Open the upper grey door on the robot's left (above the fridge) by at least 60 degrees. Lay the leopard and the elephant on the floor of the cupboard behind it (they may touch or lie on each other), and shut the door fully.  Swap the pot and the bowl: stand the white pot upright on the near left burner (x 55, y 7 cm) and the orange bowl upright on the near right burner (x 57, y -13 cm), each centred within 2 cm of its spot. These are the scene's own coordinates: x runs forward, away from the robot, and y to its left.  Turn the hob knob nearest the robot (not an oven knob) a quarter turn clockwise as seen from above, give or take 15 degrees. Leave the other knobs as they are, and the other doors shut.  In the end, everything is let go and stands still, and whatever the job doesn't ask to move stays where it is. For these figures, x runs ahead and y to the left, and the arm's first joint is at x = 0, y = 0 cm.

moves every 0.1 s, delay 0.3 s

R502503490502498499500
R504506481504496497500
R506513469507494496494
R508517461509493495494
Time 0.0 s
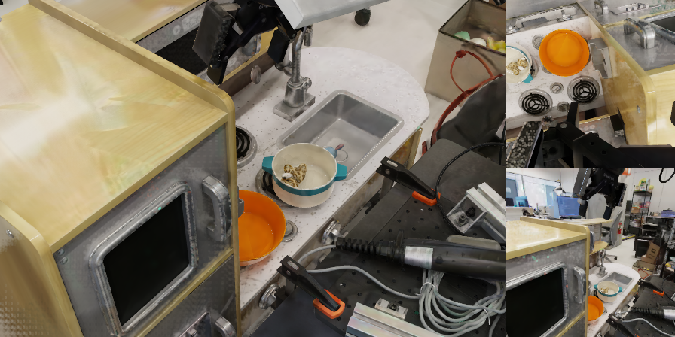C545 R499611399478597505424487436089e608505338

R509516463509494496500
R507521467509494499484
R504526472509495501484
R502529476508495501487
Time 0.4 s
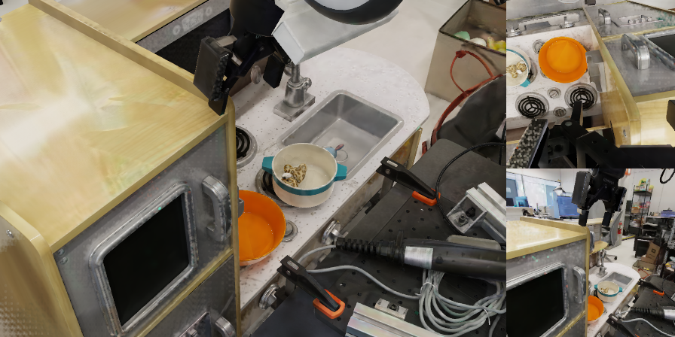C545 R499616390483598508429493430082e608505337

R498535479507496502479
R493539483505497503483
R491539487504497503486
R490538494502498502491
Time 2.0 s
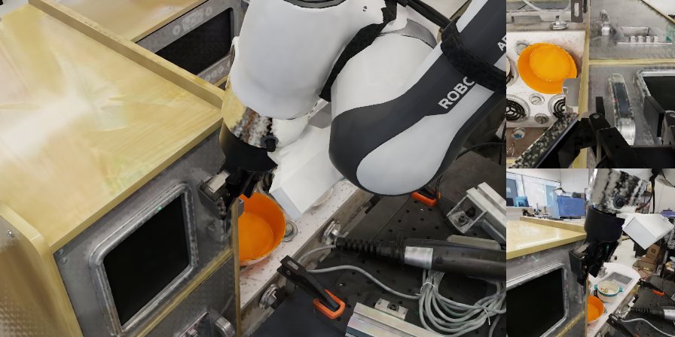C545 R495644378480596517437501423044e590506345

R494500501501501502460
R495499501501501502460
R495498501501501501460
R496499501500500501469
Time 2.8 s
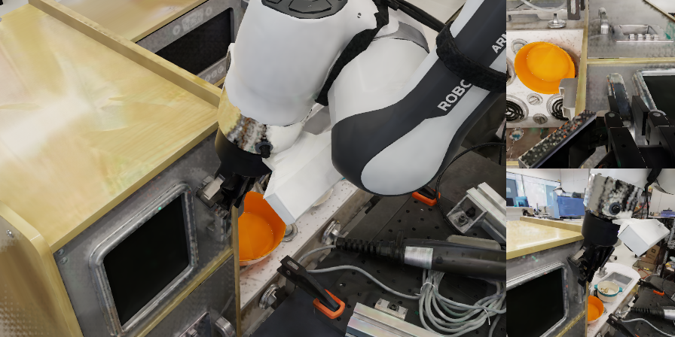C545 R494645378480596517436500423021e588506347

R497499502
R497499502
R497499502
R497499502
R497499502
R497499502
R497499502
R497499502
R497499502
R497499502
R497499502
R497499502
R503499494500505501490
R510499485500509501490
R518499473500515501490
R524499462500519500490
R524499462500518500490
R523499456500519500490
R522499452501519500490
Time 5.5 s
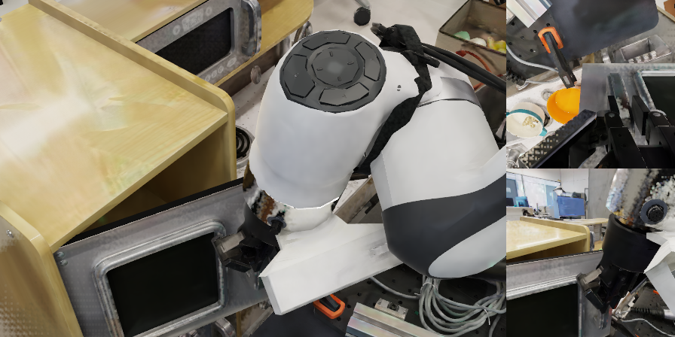C545 R505645357488596525411500454025e598506331

R503499499
R503499500
R503499501
R503499501
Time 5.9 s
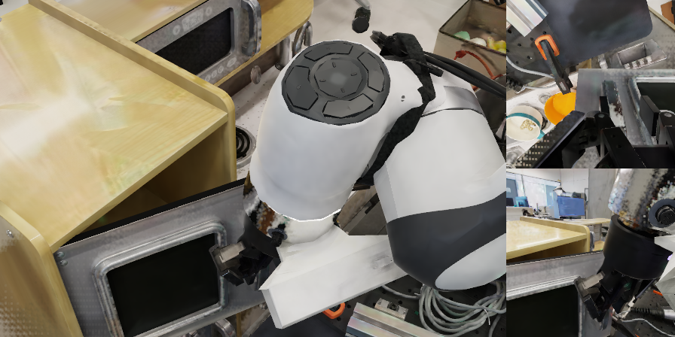C545 R505646354487596524411500454037e598506331

R502499501
R502499501
R501487501
R501476500
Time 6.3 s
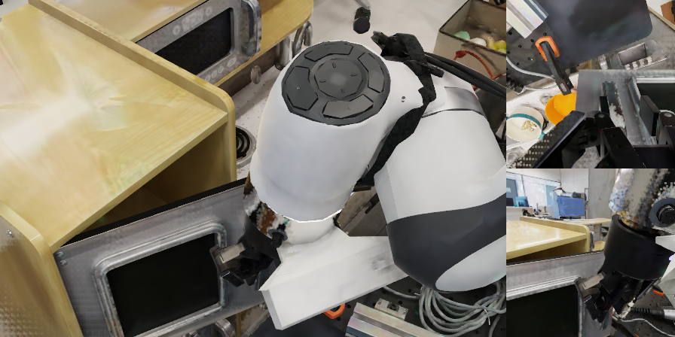C545 R505646354488596524411500455037e599506330

R499454501
R496437503
R491425508500497501493
R488420512500496501493
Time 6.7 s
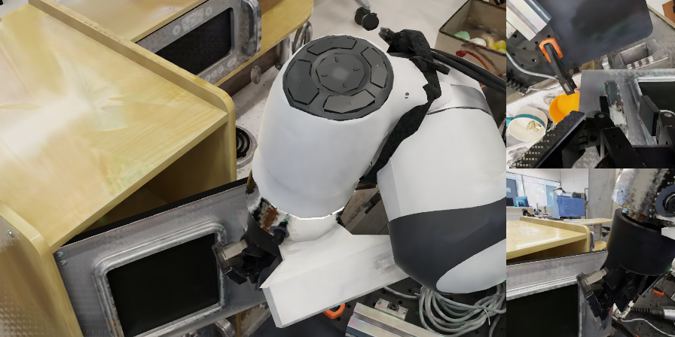C545 R506643353489596524410500457037e603507329

R484439524496496501487
R480460533493496501492
R477479541491496500494
R474498544489496499494
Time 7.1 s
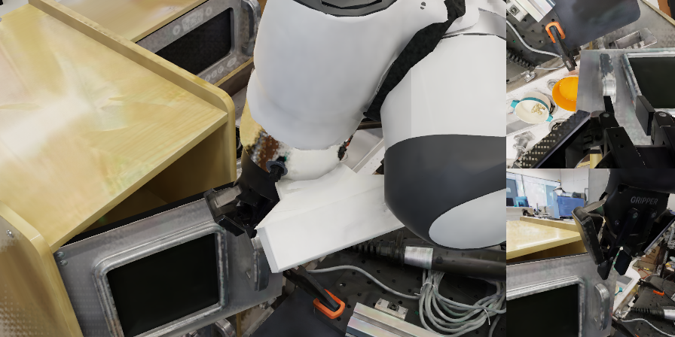C545 R504622355487596525410499457028e617509325

R471510546489496499494
R469517544489496499495
R471531529490496500500
R474543513492496500500
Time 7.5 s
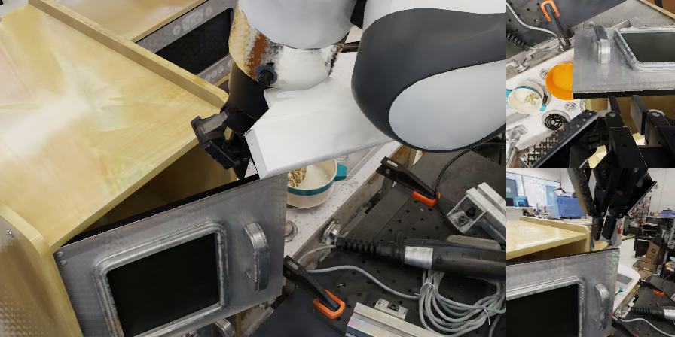C545 R500613365484597519411494456017e619508327

R479541504494496500500
R482530487493496499500
R483518474492495499500
R483508470492494500500
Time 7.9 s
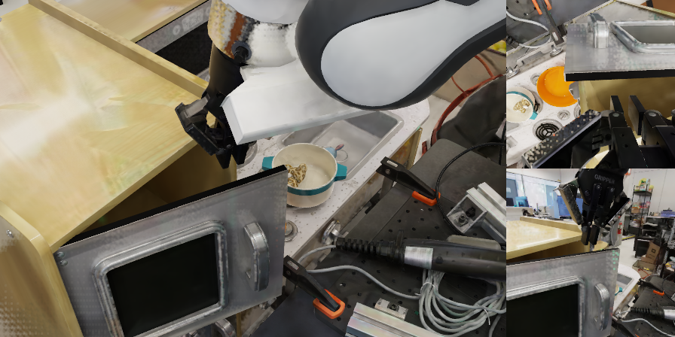C545 R495619371484598510411490455015e609506334

R483504465491494500500
R485504462491493499500
R487505466491494499500
R487505464490494498500
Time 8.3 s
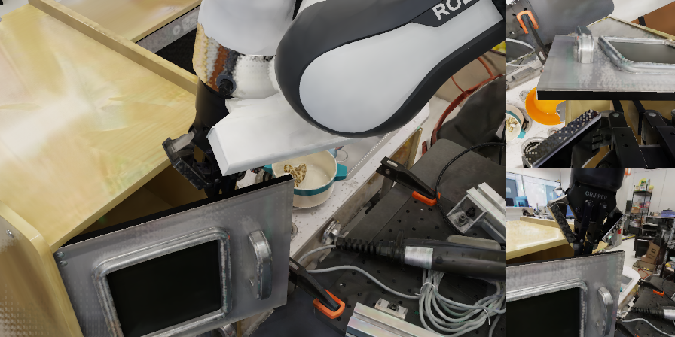C545 R492624363485599503412488454015e604505337

R487506462490494498500
R487505465491494498500
R486506466491494498500
R486505470491494498500
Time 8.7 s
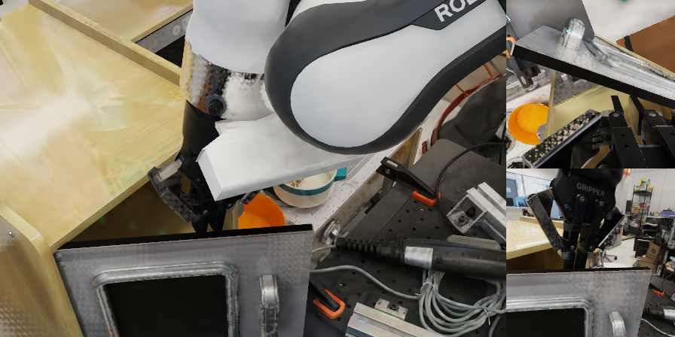C545 R490624350484599494414483451015e604505338

R486505474492495498500
R487505479493495498500
R488506485495496498500
R489506489495497498500
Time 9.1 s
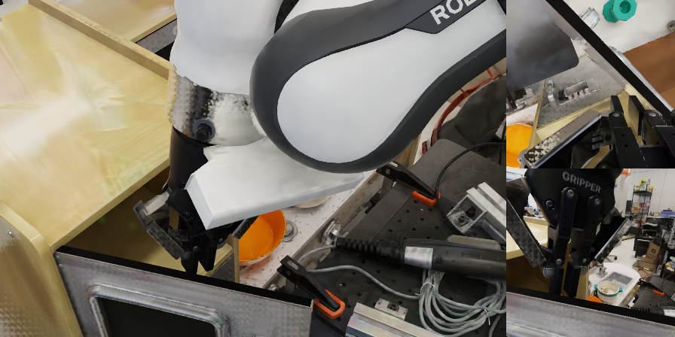C545 R488624339485598486416480450015e602505338

R490506492496497498500
R491506493496497499500
R491506494496497499500
R491506494496497499500
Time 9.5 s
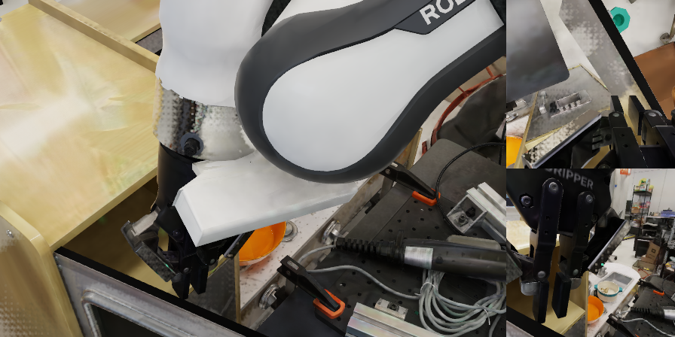C545 R487624333487597481417479449015e600505339

R491506494496497499500
R491506496497497499500
R491506499498498499500
R491506502498498499500
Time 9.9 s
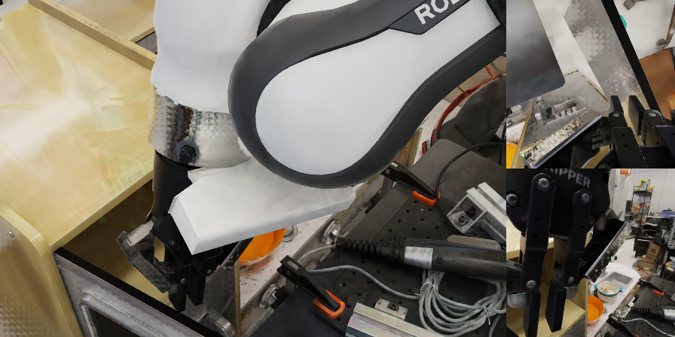C545 R486624329487597479417478448015e599505339

R492506504
R492506504
R492506505
R493506505
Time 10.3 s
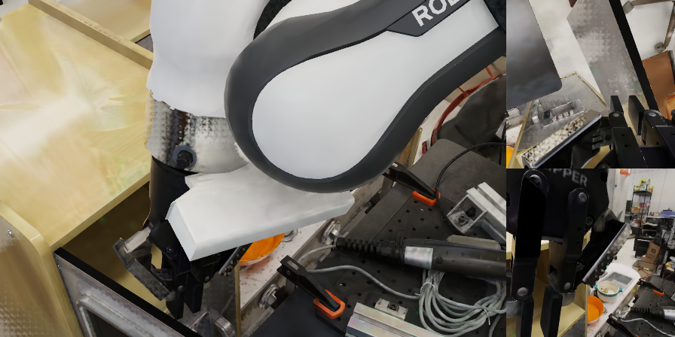C545 R486624328487597478418477448015e599505339

R494505506
R496503505
R498501503
hold
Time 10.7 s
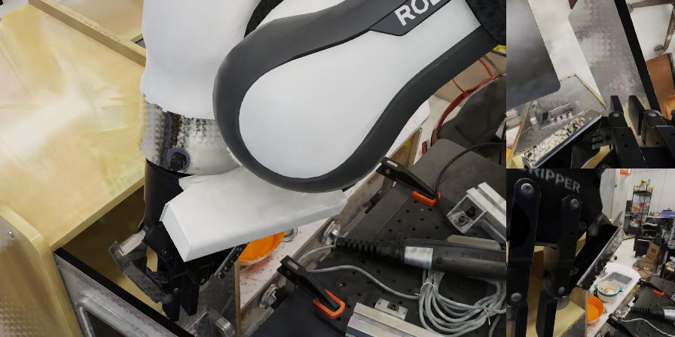C545 R485625328488596476418477447015e597505340

R502498500
R502498500
R502498500
R502498500
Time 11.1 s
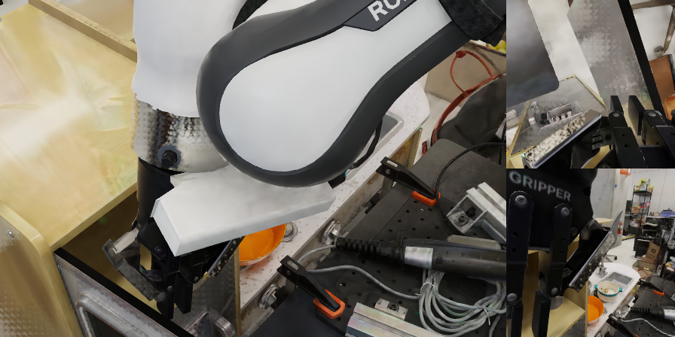C545 R484626329489596475418477447015e594505341

R502498500
R502498500
R502498500
R503499500
R503500500
R503501500
R503502500
R502502500
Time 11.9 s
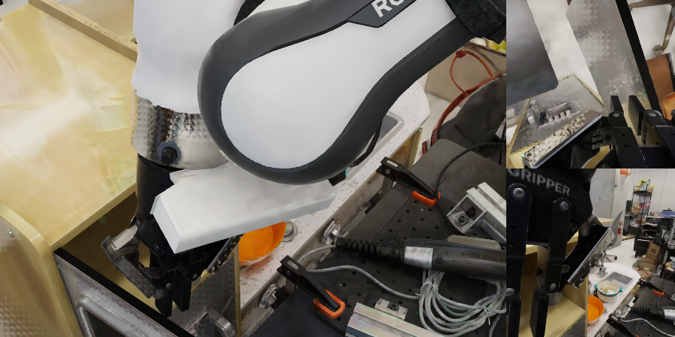C545 R483625329488596476418477447015e595505341

hold
hold
hold
hold
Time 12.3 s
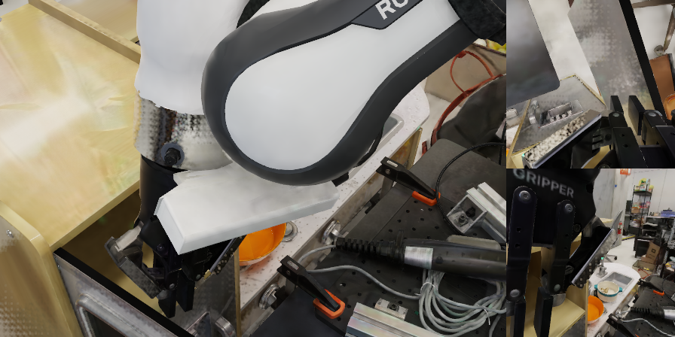C545 R484625329489596476418477447015e596505341

R507500509
R515500519
R521502531501502500500
R525504540501503500500
R527506544502504500500
R526509545503505500511
R525511545503506500511
